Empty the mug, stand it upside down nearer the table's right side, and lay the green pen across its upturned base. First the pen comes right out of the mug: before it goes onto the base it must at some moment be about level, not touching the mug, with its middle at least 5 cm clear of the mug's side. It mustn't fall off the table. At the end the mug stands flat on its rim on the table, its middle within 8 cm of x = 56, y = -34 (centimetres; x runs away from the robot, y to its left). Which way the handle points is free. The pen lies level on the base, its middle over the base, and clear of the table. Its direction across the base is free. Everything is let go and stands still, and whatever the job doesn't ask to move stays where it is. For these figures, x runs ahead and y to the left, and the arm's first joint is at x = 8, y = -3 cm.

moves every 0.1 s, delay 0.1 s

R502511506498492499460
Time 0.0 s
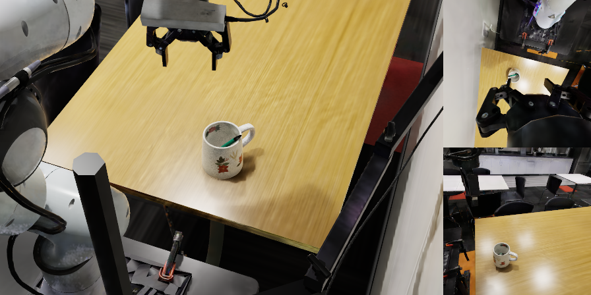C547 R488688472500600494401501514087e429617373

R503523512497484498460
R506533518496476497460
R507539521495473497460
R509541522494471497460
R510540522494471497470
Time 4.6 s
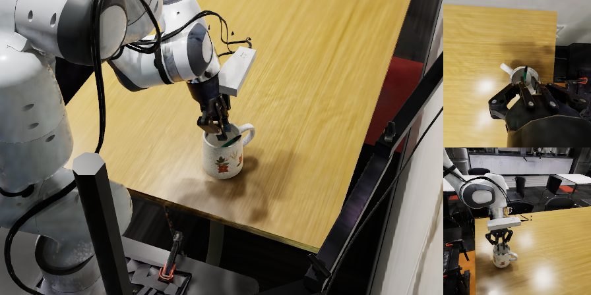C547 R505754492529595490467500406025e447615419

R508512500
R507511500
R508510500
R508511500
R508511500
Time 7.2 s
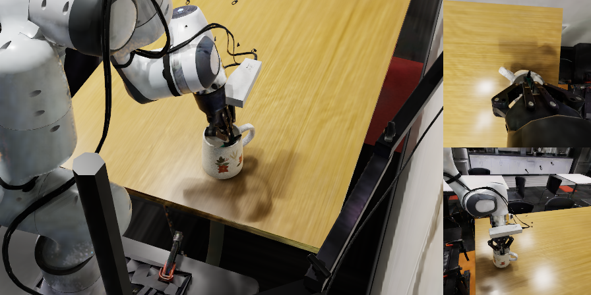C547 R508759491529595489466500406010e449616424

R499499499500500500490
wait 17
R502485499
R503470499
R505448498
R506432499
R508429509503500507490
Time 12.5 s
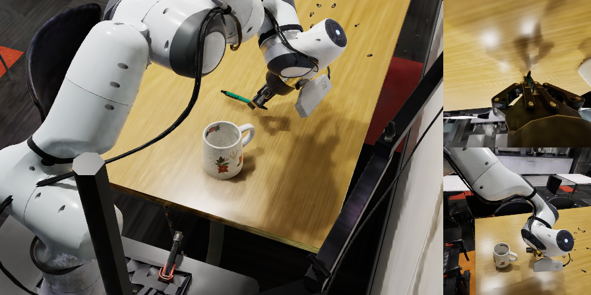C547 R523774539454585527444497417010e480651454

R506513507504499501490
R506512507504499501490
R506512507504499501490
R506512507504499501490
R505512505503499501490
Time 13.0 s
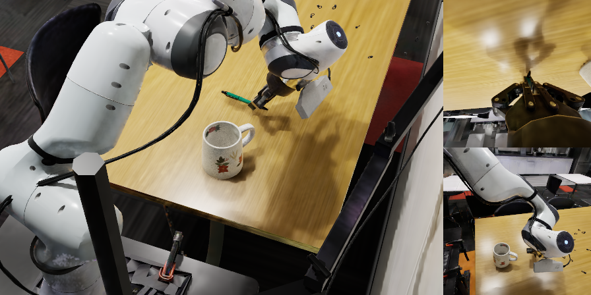C547 R523774540454584529445498417010e480652454

R503509504
R502504503
hold
R499497501
R498497499
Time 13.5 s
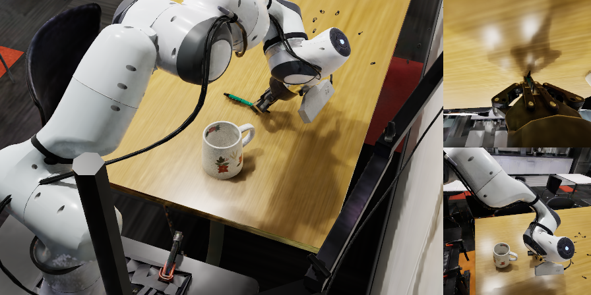C547 R525777541453583530445500416010e482655455

R498498498
R498499498
R499499498
R499499498
R499499498
R499499498
R499499498
R499499498500500500517
R499499498500500500517
R499499498500500500516
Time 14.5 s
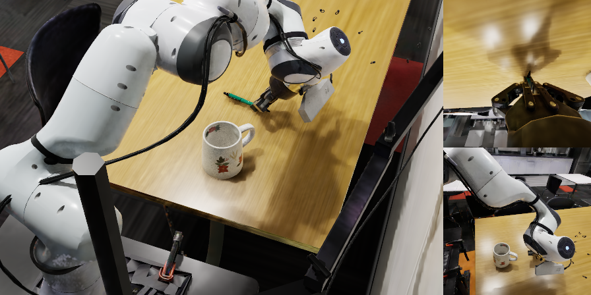C547 R524777541453583530445500416018e482655455

R499499498500500500508
R499499498
R499499498
R499498498
hold
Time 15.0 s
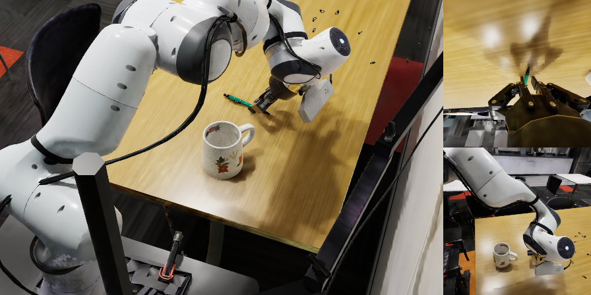C547 R524777541453583530445499416027e482655455

hold
hold
hold
hold
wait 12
R501492499495505499518
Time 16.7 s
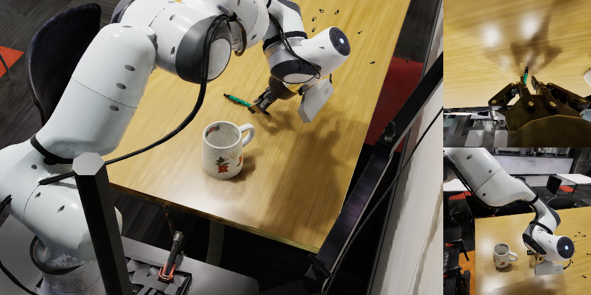C547 R524776540453583530446499416027e481653455

R502482498491510499518
R501477494485515499515
R499475490481518499506
R496477485478519499500
R494480482477520500500
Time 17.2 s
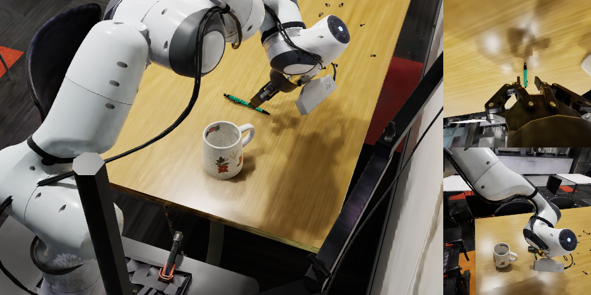C547 R526770540458587526433490427045e478650455

R493482480476520500500
R493483479476520501500
R493484478476521500500
R494484478477521500500
R494484477477521500500
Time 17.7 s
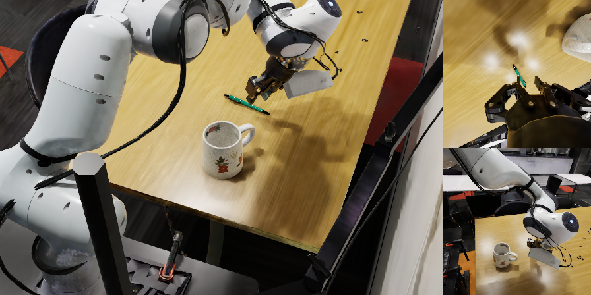C547 R524764534463592512416472453045e472645456

R493483477477521500500
R494483477476521500500
R494483478476521500500
R495483479476521499500
R496483481476521499500
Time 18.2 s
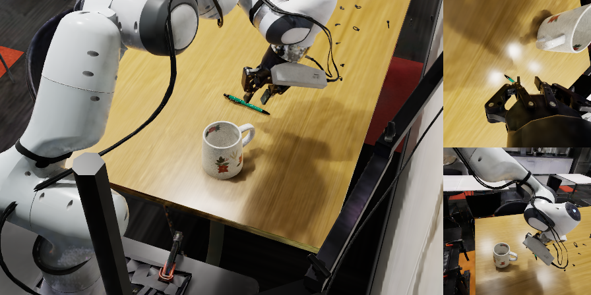C547 R522760527463593499409463480045e468643456

R497483482476521499500
R498483482476521498500
R499484482476520498500
R499485483476520498500
R500486483475520498500
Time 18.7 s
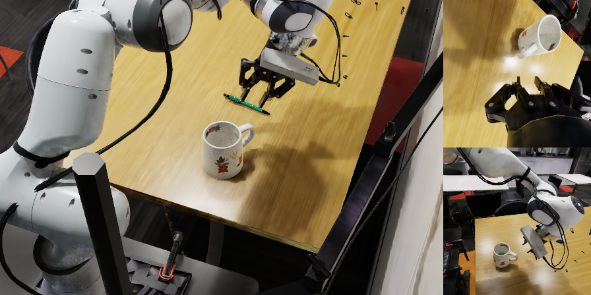C547 R520754521459590486409461512045e467643457

R501488483475520497500
R502490484474520497500
R502491484474520497500
R502491484474520497500
R502491484474520496500
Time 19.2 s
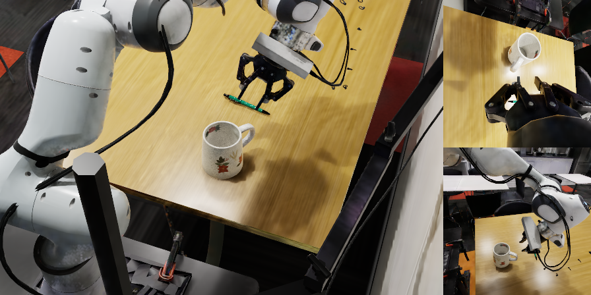C547 R517748513452584474418467546045e468645458

R502491483473520496500
R502490483473520496500
R503491484475518496500
R503493486477516497500
R503494489480513497500
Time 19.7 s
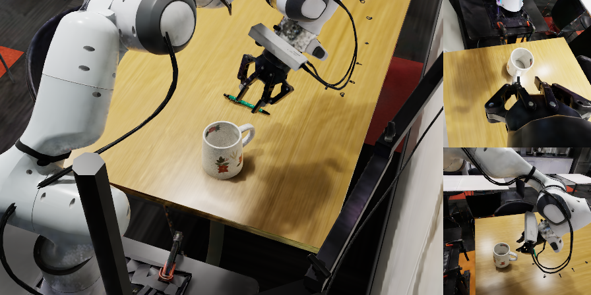C547 R516745508446577466429480568045e469648460

R504496493484510497500
R504497494485509497500
R503497493485510497500
R502497492484511498500
R502498492485511498500
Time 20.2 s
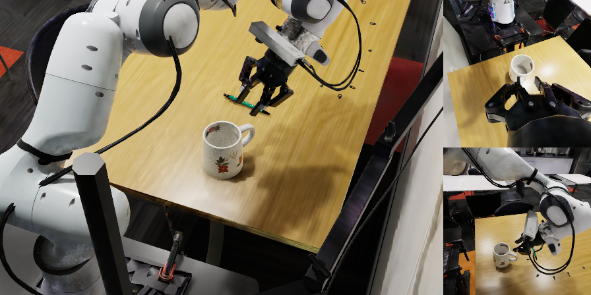C547 R515744504442572462437491577045e470650461

R503499496488508498500
R503499499491506498500
R503499502493504498500
R503499503494503498500
R503499503494502498500
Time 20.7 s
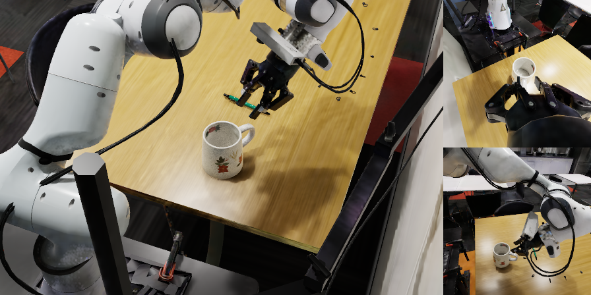C547 R516744502441570461442496581045e471652461

R502499503494502498500
R503500503495502499500
R503500502497501499500
R503500501
R502499501
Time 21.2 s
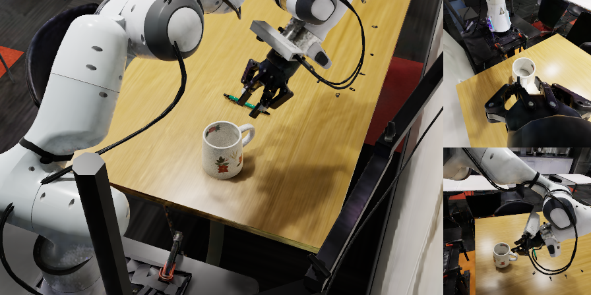C547 R516744503441569459443501582045e472654462

hold
hold
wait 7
R496514498
R494526497
R493536496500499500500
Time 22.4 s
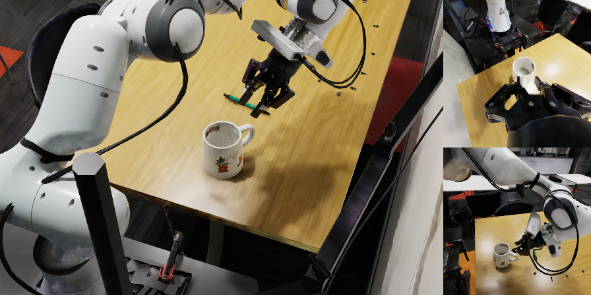C547 R516745503440569459444500583045e472655463

R494533498
R495532499
R496528499502498499500
R497525499502498499500
R497522499502498499500
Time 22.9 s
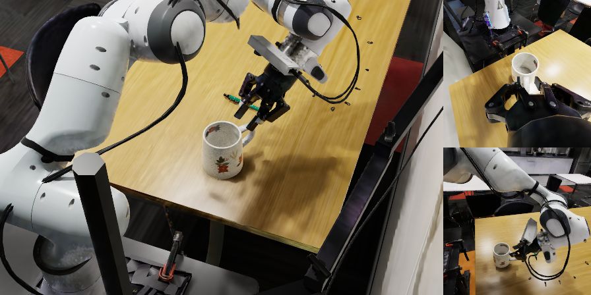C547 R514754502440568458444501583045e472657464

R498520499502498499500
R498519500503498499500
R498518500503497499500
R498518500502497499500
R498517499502497499500
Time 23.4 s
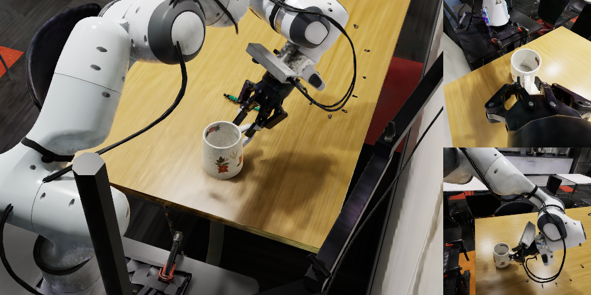C547 R513758501440568459444501583045e472658464

R499516499502497499500
R499513500502497500500
R500510500502497500500
R500509501503498500500
R501508501503498499500
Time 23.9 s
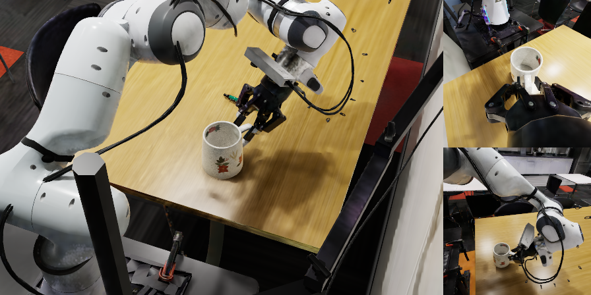C547 R513761501440568458444502583045e472659465

R501508501503498499500
R500506500
R499504499
hold
hold
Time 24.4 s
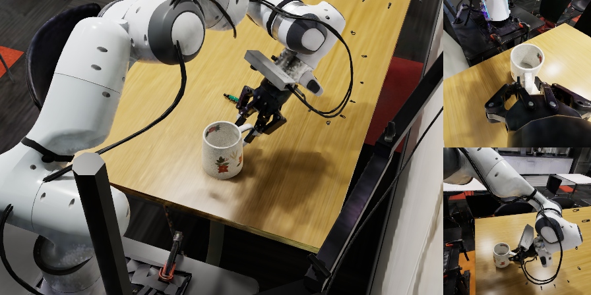C547 R513763501441569459443500582045e472659465

hold
R500497500
R500497500
R500497499
R500497499
R500498499
hold
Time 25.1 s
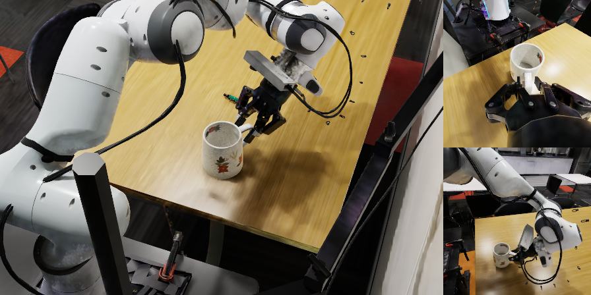C547 R513762502441570459443500582045e471658465

hold
hold
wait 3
R501500500499499500460
R501500500499499500460
R501500500499499500460
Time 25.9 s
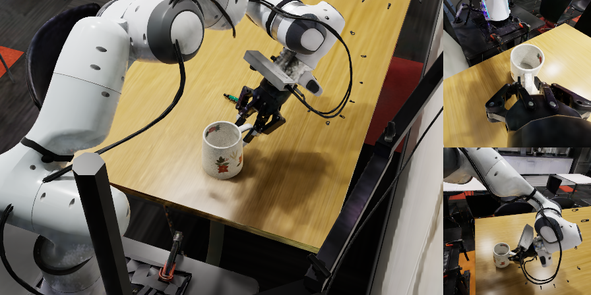C547 R513762501441570459443500582032e471658465

R500500501500500500468
R500500501500500500478
R500500501500500500481
R500500501500500500481
R500500501500500500481
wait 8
R500490501
R500480500
R501469500504505493490
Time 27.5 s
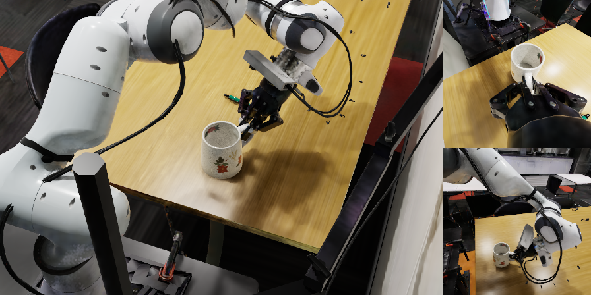C547 R513762502442570459442500582019e469654463

R501460498508509487490
R499456495511513482490
R492455490512515481490
R485460486512516480490
R481466484512516480490
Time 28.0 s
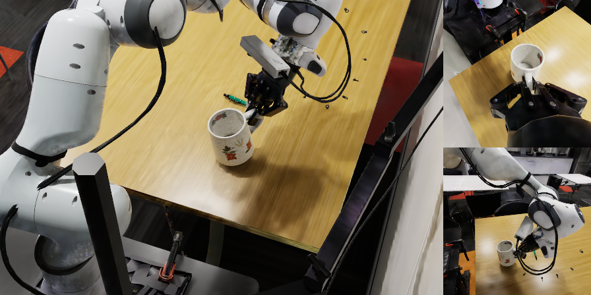C547 R518750505458588476453502588019e461639455

R479473483511516480490
R478477483511516480490
R478480483511516480490
R478481485511516479490
R478482486510515479490
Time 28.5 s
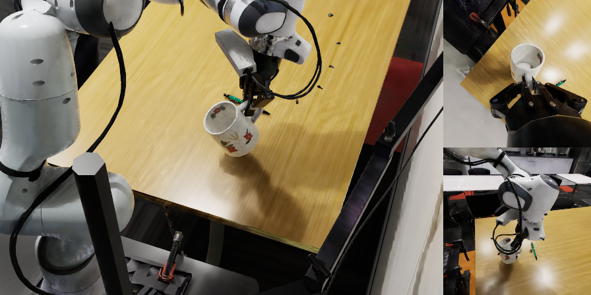C547 R516744503483598490467504594019e450623438

R478484488510515480490
R477487490510515480490
R479489492510515480490
R479492494509515480490
R480494495509515480490
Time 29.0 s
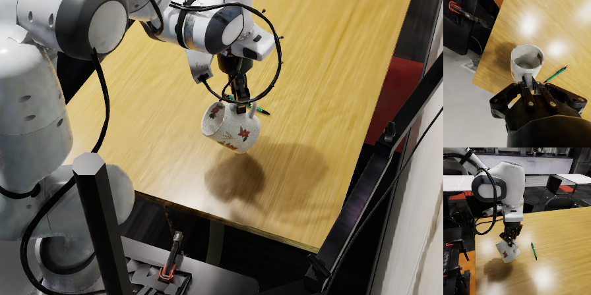C547 R512741502518598497486505599019e447615419

R481498498508515479490
R482500500507514479490
R485503501505514479490
R488504501503515478490
R492507501501515477490
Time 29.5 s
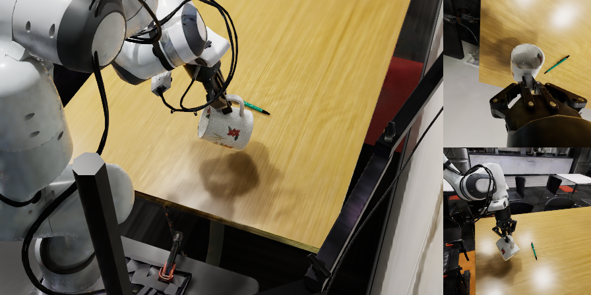C547 R505742503543590499501501600019e445614415

R495510501499516476490
R498515503497516476490
R500516506496514477490
R504513508496512480490
R508511508496509484490
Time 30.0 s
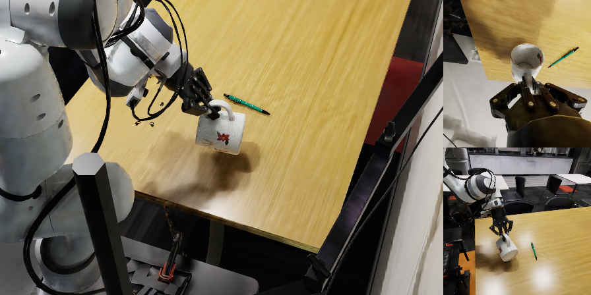C547 R499748504564576489518500598019e440616426

R510509505497506488490
R512506503498505491490
R512504500498504493490
R511503499498503494490
R510503498498502495490
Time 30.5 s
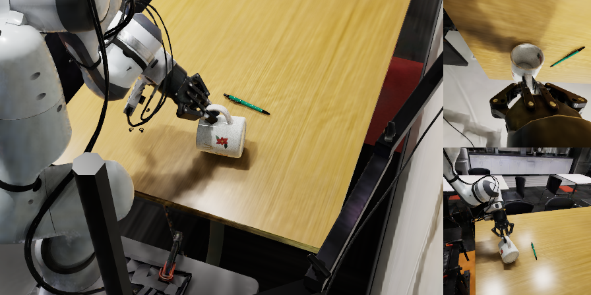C547 R500752506568572486521499598019e437619435

R509503498498502496490
R508501498498502496490
R508498499498502497490
R508497499499501497490
R508496499499501497490
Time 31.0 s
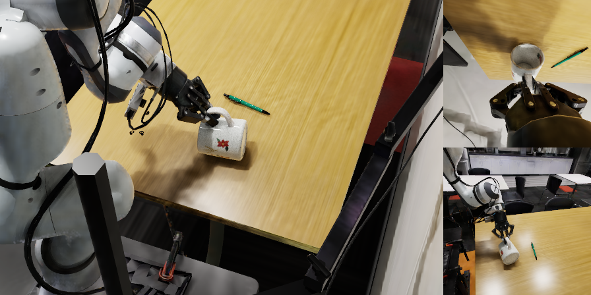C547 R500754506569570485522499598019e436620437

R508496498499502497490
R507496498498502497490
R506497498
R504498499
R502499499
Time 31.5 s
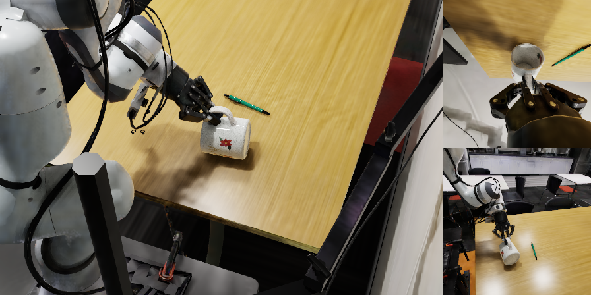C547 R502753505571568483523500597019e436620438

hold
hold
hold
hold
hold
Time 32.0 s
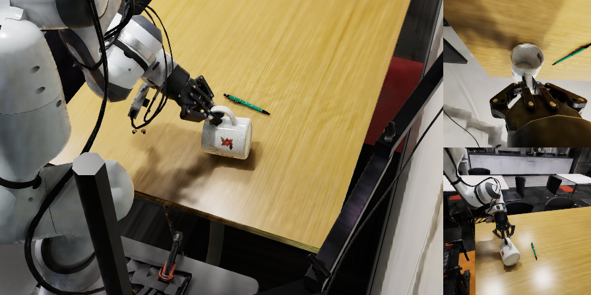C547 R502753505571568483523500597019e436621438

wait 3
R499500499500500501514
R499500499500499501511
R499500499500499501511
hold
R498501499
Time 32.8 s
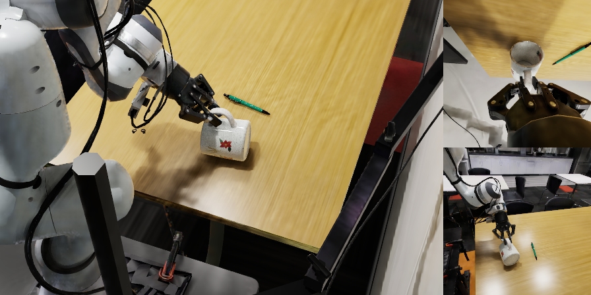C547 R502753505571568483524500597030e436621438

R498501499
R498502499
R498502499
R498502498
R499502498
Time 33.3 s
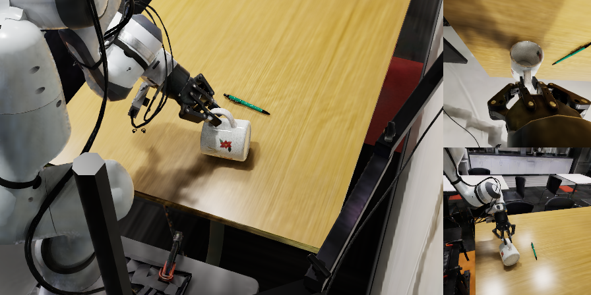C547 R502753505571568483523500597030e436620438

R499502499
R499500500502500508500
R499498500504500516500
R501498499506501522500
R502497497507501525500
